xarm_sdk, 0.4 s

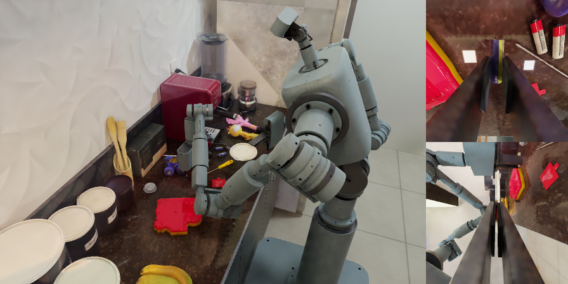R 241 -123 160, 42 90 -8, -3 -7 -100, 2. L 437 61 61, -1 1 -100, -4 -100 -1, 13. Camera -27 995 948, 31 -77 -56, -93 -37 0
right.set_servo_cartesian([240.8, -123.2, 159.8, -94.5, -0.4, -25.0])
right.set_gripper_position(16)
left.set_servo_cartesian([437.2, 60.5, 60.5, -179.2, 0.4, -2.2])
left.set_gripper_position(125)

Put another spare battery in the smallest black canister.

right.set_servo_cartesian([240.8, -123.2, 159.7, -94.4, -0.4, -25.1])
right.set_gripper_position(0)
left.set_servo_cartesian([446.0, 60.1, 73.9, -179.8, -0.7, -2.2])
left.set_gripper_position(0)
